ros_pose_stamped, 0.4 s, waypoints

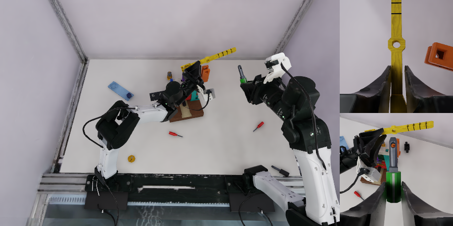R 244 -214 430, 90 39 -21, 40 -92 -2, 20. L 430 -84 305, 67 -70 25, 5 -29 -96, 16. Camera -185 27 990, 49 1 -87, 1 -100 -1
right_pose: {position: {x: 0.2437, y: -0.2143, z: 0.4303}, orientation: {x: -0.763, y: -0.152, z: -0.614, w: 0.135}}
right_gripper: {position: 0.0199}
left_pose: {position: {x: 0.4302, y: -0.0836, z: 0.3054}, orientation: {x: -0.275, y: 0.549, z: -0.754, w: 0.234}}
left_gripper: {position: 0.0157}

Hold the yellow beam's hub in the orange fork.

right_pose: {position: {x: 0.2438, y: -0.2143, z: 0.4303}, orientation: {x: -0.763, y: -0.152, z: -0.614, w: 0.135}}
right_gripper: {position: 0.0000}
left_pose: {position: {x: 0.4310, y: -0.0864, z: 0.2963}, orientation: {x: -0.274, y: 0.549, z: -0.753, w: 0.238}}
left_gripper: {position: 0.0000}
